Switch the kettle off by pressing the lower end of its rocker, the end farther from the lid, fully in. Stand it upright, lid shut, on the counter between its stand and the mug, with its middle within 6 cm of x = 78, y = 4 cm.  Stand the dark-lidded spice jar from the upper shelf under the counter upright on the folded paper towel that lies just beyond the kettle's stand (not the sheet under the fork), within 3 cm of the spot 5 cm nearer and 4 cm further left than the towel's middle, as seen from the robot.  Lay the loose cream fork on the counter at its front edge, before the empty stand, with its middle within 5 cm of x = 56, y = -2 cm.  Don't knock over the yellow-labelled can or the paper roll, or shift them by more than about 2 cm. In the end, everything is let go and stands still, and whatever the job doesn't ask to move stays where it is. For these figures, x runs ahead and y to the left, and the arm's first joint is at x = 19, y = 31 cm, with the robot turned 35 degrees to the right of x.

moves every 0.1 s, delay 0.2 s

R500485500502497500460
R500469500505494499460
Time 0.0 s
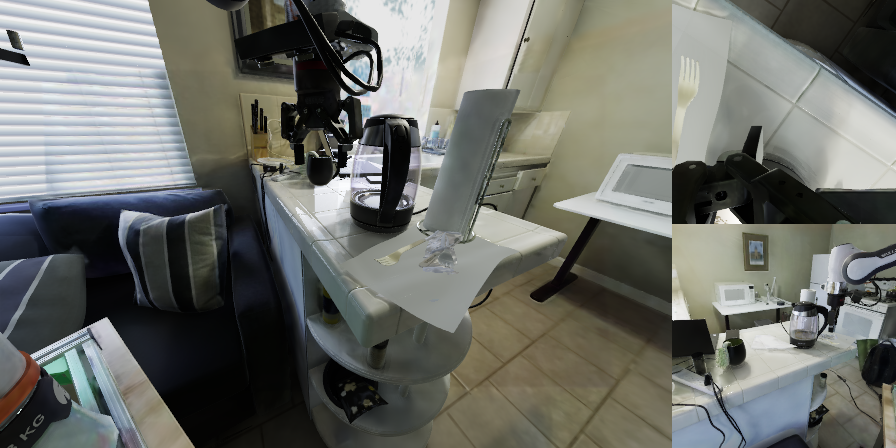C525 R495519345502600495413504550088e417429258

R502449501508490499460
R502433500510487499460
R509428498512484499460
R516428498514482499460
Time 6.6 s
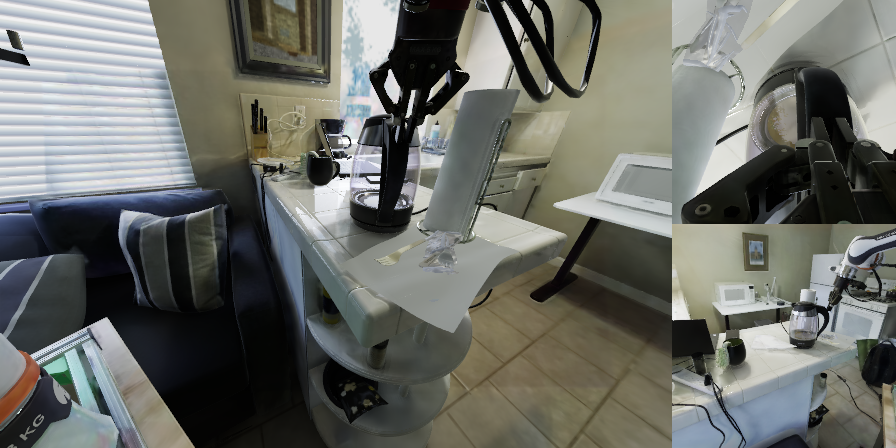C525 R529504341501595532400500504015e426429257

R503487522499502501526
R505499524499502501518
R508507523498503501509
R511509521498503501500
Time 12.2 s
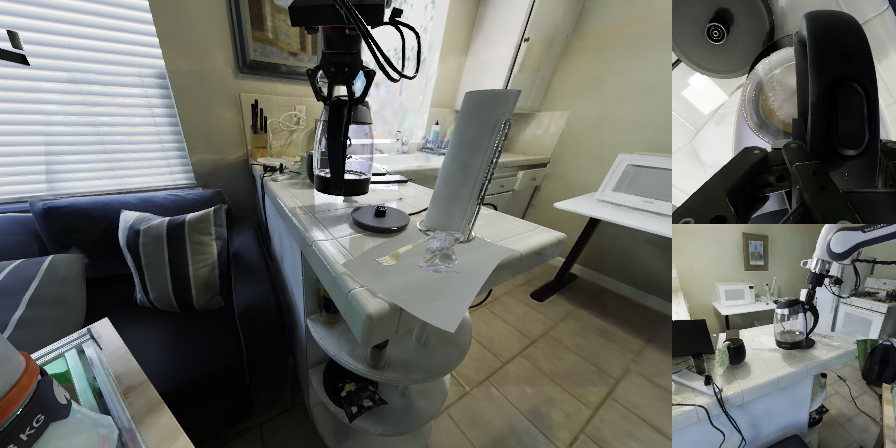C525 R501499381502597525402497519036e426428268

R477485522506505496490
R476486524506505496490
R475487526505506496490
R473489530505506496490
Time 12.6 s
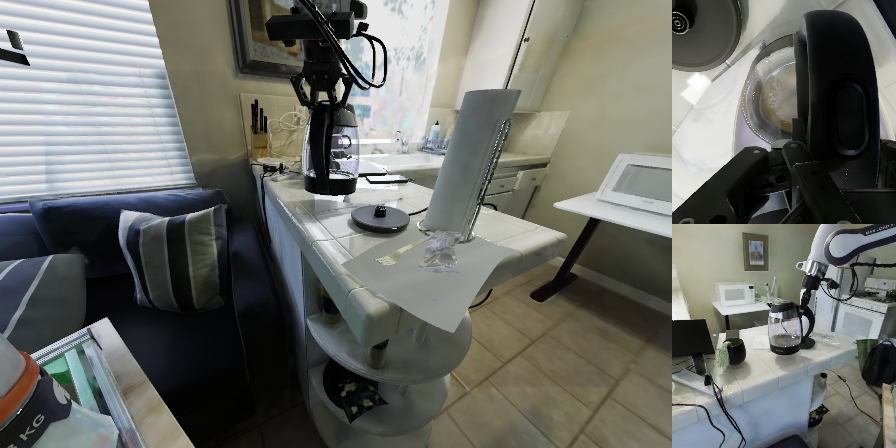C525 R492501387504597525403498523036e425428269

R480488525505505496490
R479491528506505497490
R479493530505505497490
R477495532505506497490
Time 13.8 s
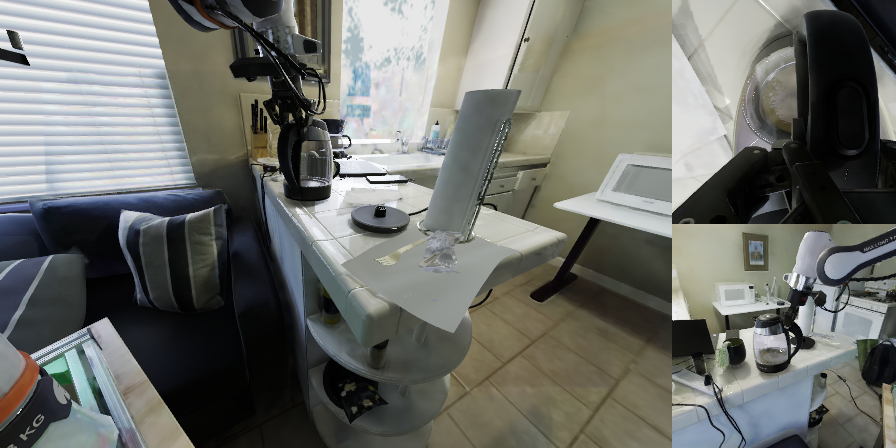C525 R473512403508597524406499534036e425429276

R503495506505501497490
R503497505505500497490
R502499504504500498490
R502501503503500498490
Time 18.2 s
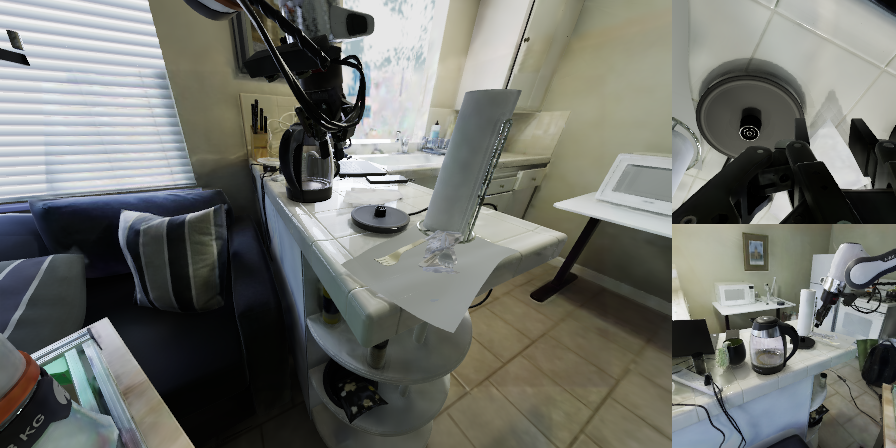C525 R501516361515596521420500560030e417429256

R532519473499505502500
R527517478499503502500
R529519478498504502500
R530520478498504502500
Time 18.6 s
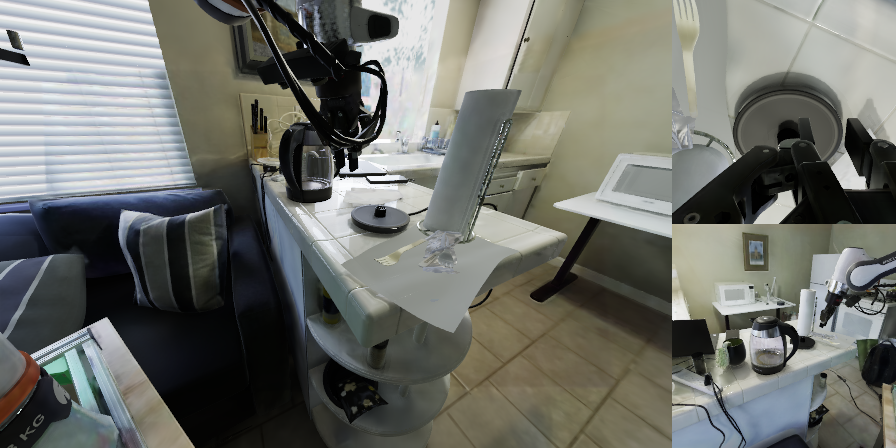C525 R510519351516597520424499566028e418429256

R534522475498505502500
R529519480498504501500
R530521479498504501500
R531522478498504502500
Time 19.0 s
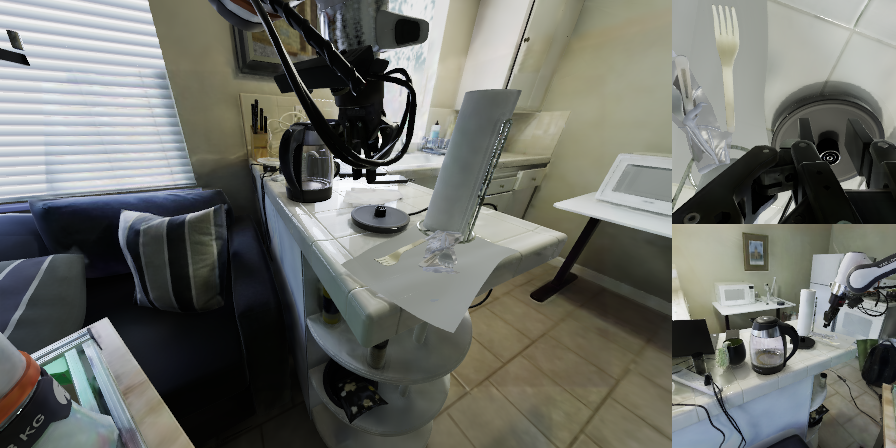C525 R517523345516597518428499570028e419429257

R532523477498505502500
R530521479498504502500
R525522485498503501500
R520523491
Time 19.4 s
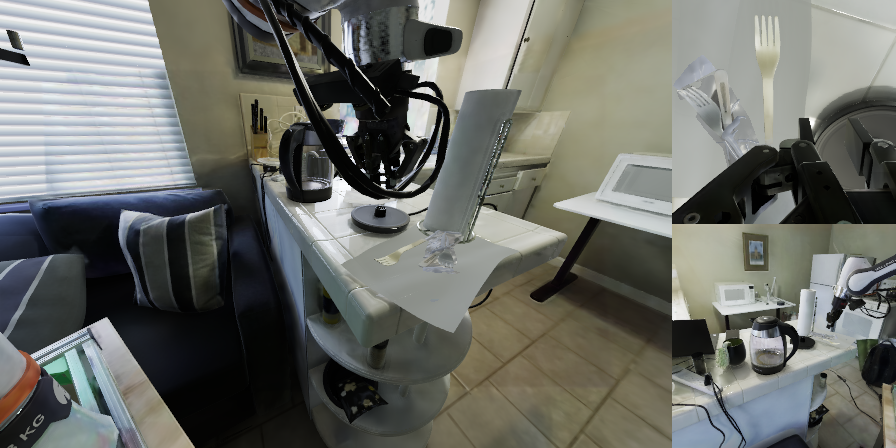C525 R525528336517597516434499575028e422428259

R516523495
R514523496498500501500
R512521496
R511519496
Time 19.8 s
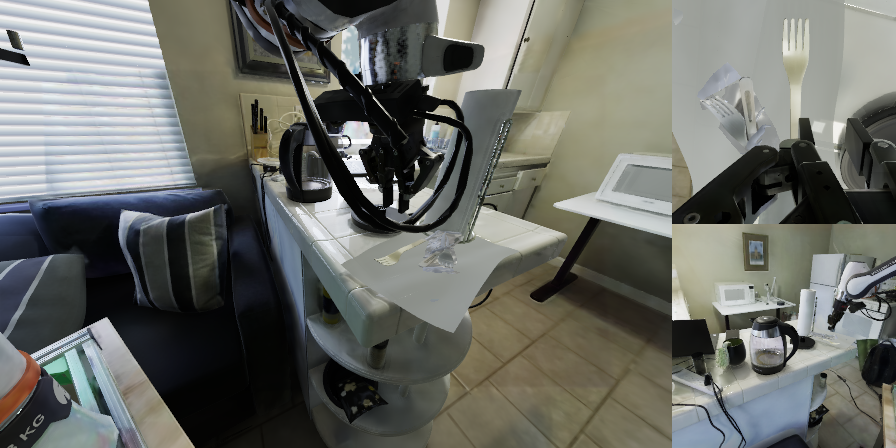C525 R529532334517597515436500576028e425428261

R510517496
R509516497499499502500
R508516497
R508515498
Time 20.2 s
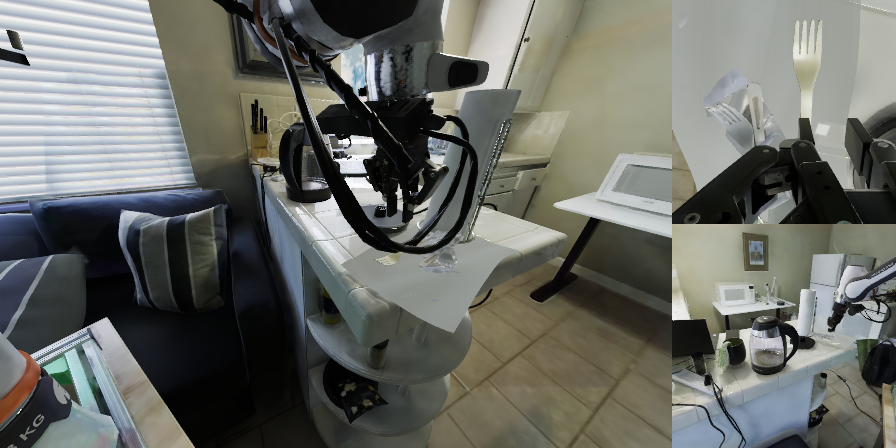C525 R530535332517598514436500577028e426428263

R507512499
R506510500
R505508501
R505508502
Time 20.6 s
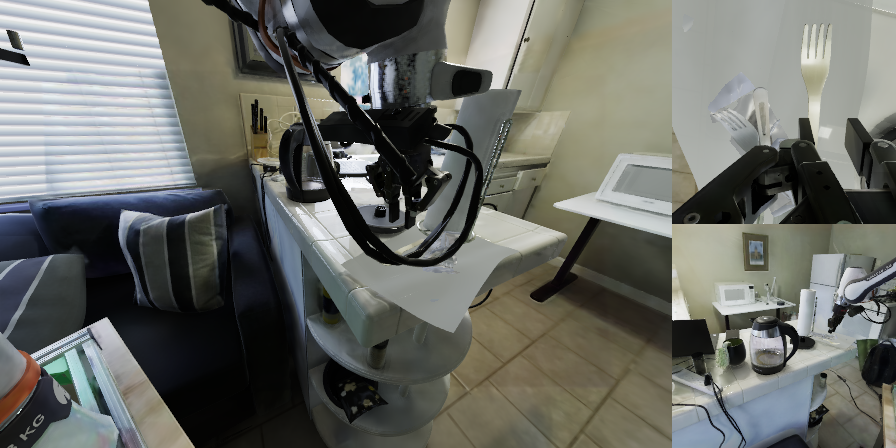C525 R531537331517598513436501577028e428428264

R505508502
R504507502
R504504503
R503501503
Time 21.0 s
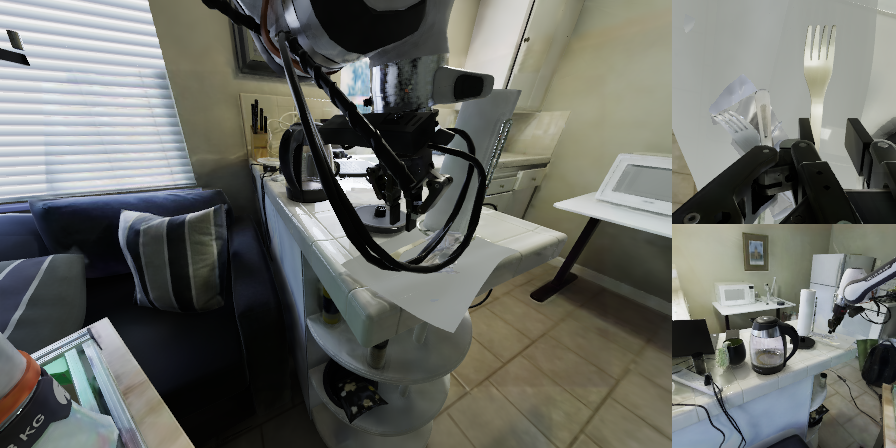C525 R532538331516598513436500577028e428428265

R502499504
R501498503
R499498502
R498499501
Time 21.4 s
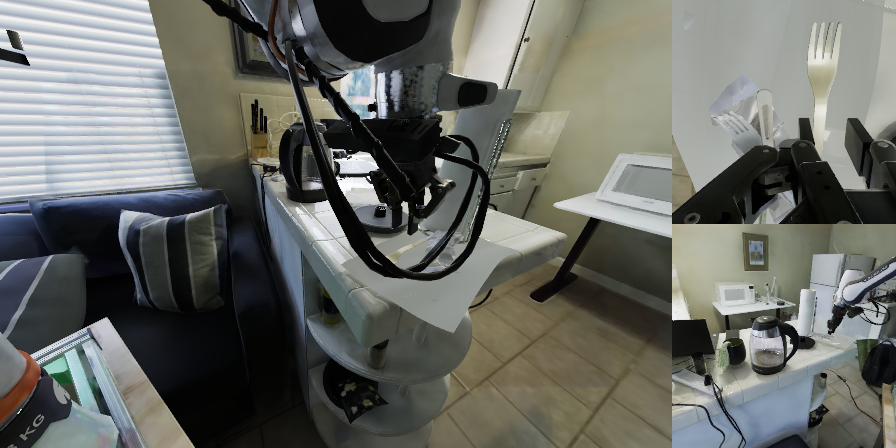C525 R533539331516598513435500576028e430428266

R498499500
R498500499
R498499499
R498499499
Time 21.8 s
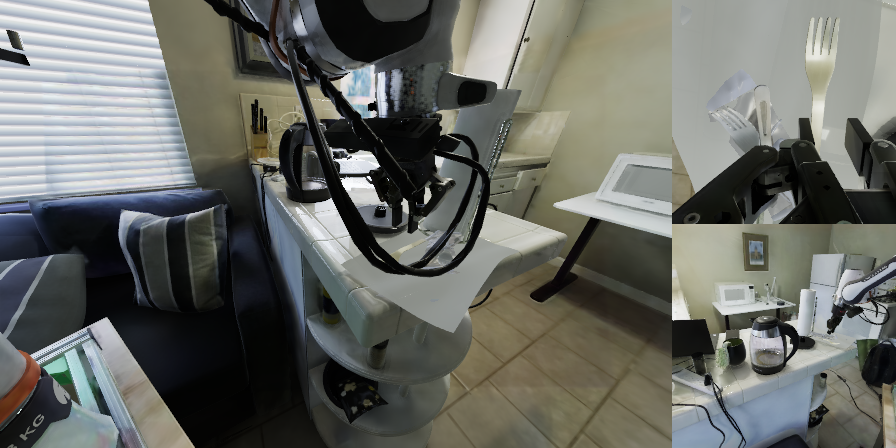C525 R533539332515598513435500576028e430428266

R498499499
R498499499
R498499499
R498499499
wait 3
R502510502
R504520504
R505527505500499499500
R507528505
R507529505
R507526504
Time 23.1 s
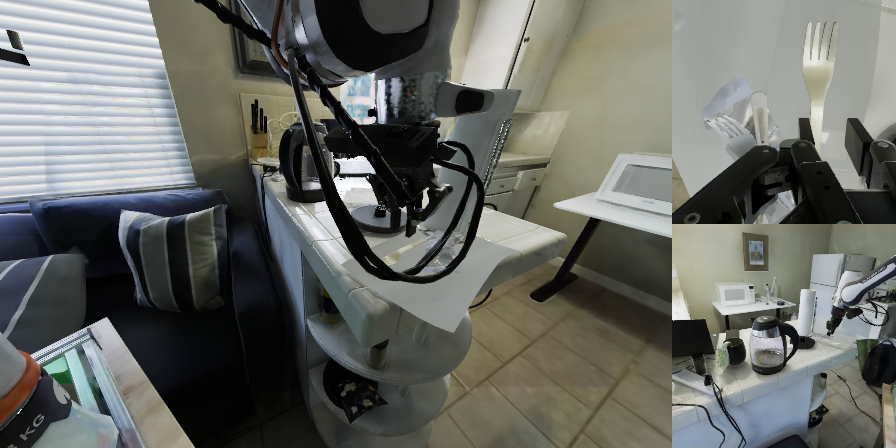C525 R533543333514598513435499576028e431429268

R507523504
R506520503
R506518502501498498500
R506517502
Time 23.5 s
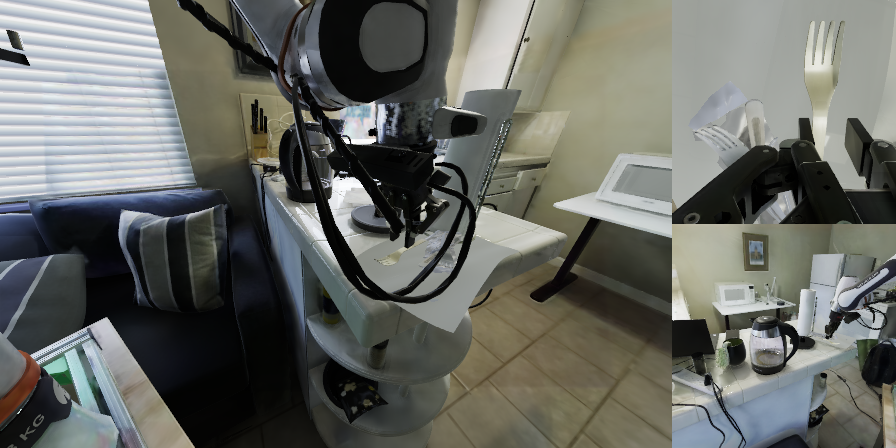C525 R534548333514598513435500576028e434429271

R505517502
R505516502
R504513501
R504511501
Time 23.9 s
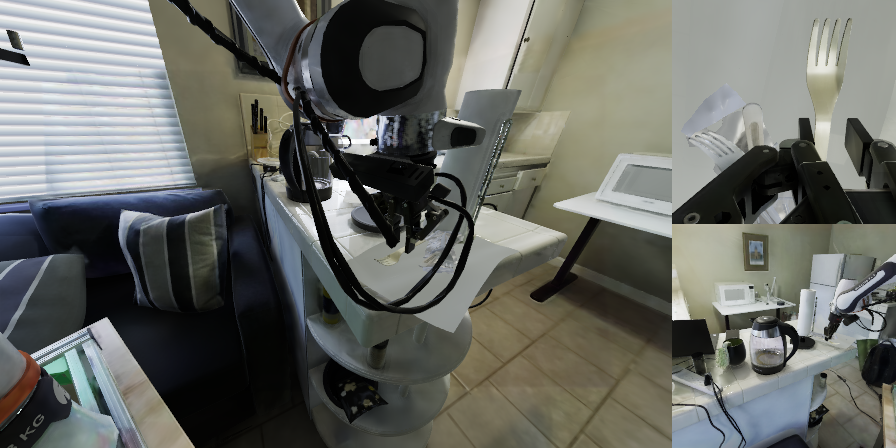C525 R534551334514598513435499576028e436430274

R503508500
R503507500
R503507500
R503507500
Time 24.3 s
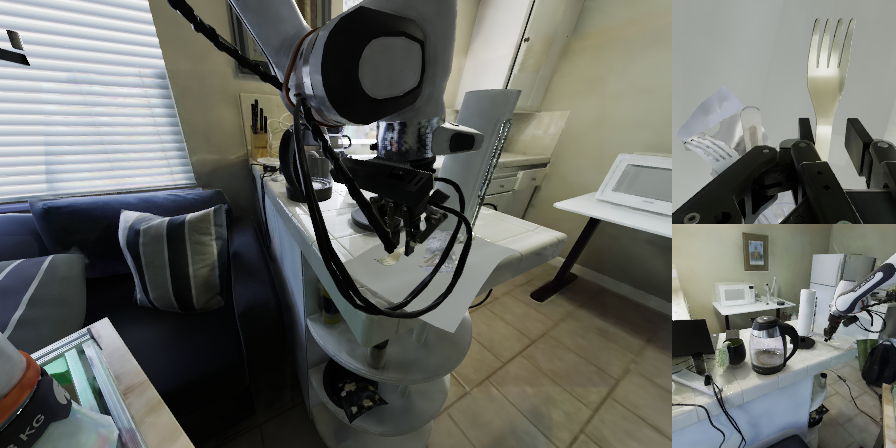C525 R534552334514598513435499576028e437430274

R502507500
R501505500
R501503500
hold
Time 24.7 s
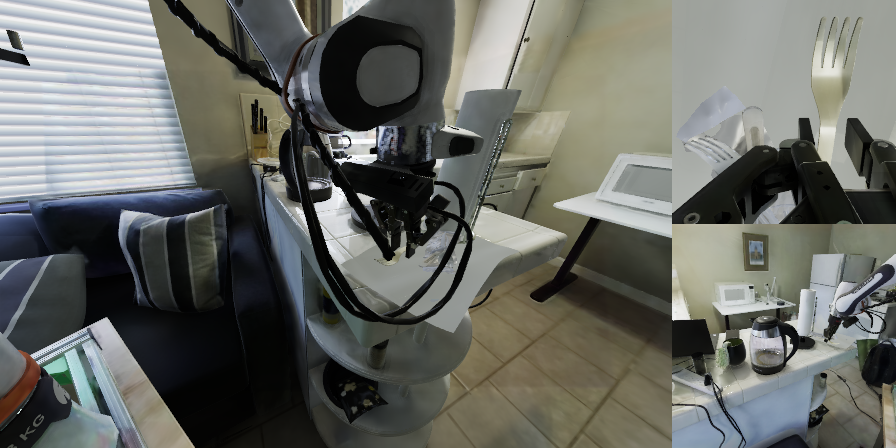C525 R535553334516598514434500575028e437430275

hold
hold
hold
R500499500500500501472
R500498500500500501472
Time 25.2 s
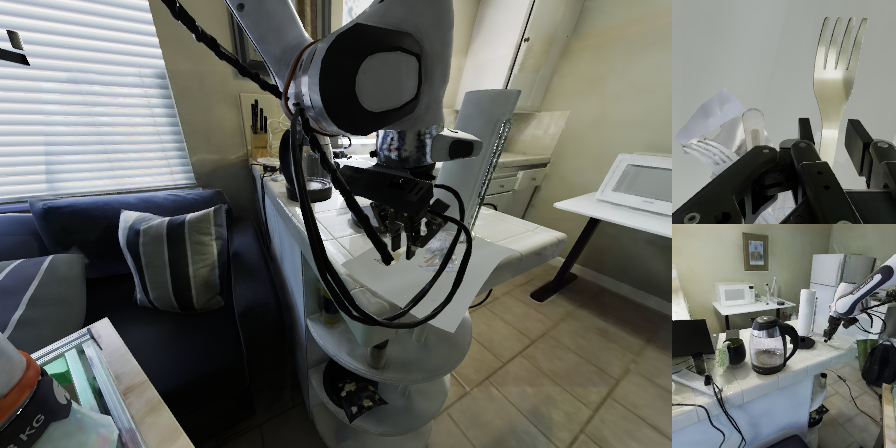C525 R535554334516598514434500575028e438430275

R500498500500500500475
R500499499500500500484
R500499499500500500490
R500499500500500500490
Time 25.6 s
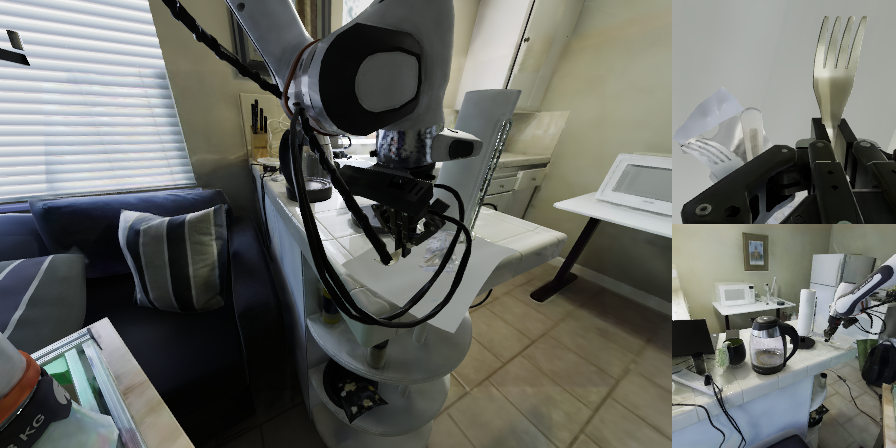C525 R535554334516598514434500575010e437430275

R498482501500499500490
R497465502500498500490
R488461508499490500490
R478463514499482500490
R469476519499476500490
R465487521499473500490
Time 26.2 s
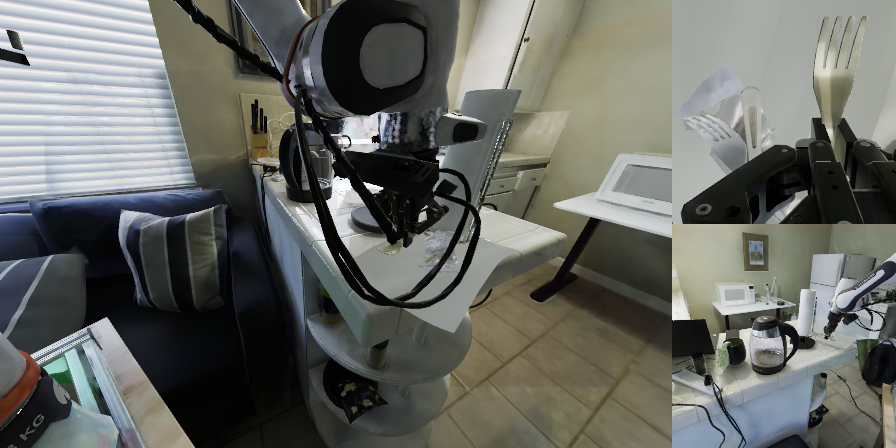C525 R535547336515598516430499572010e435429273

R463496522499472501490
R461501522499472501490
R461501523499472501490
R461500523500472501490
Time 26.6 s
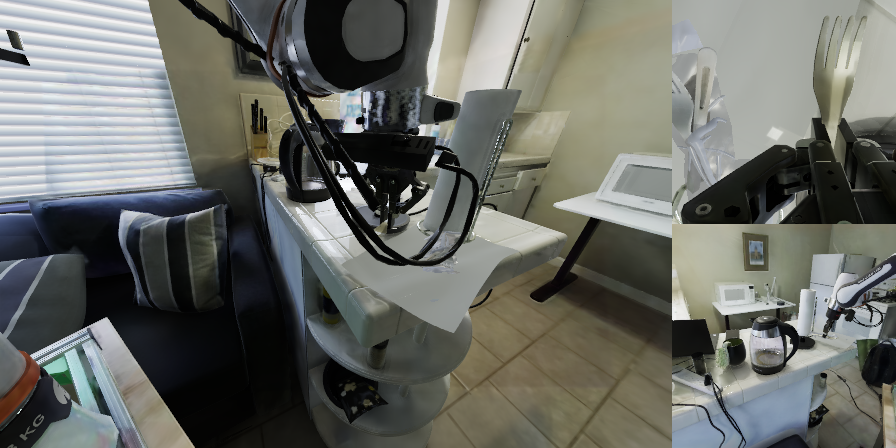C525 R527543343511598518414500551010e432429269

R461499523500472501490
R461499522500472501490
R461499521500472501490
R461499521501472501490
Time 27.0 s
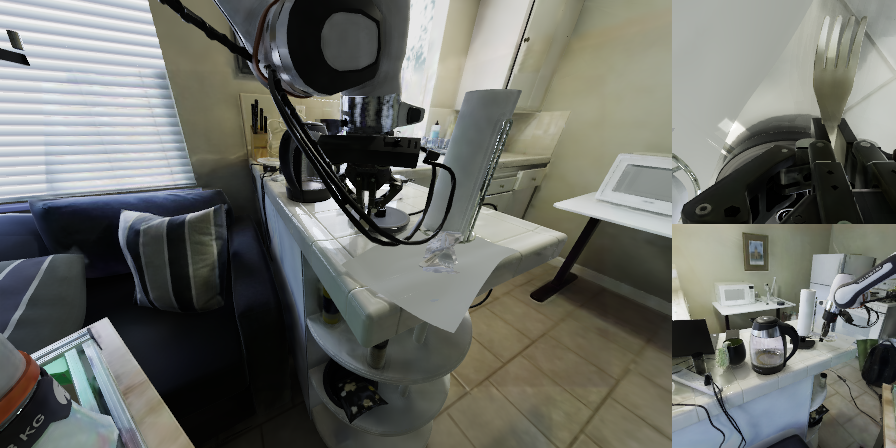C525 R517544351505598520403500524010e431429270

R464504519501474501490
R469508516501478501490
R475510511500483501490
R484513506500490500490
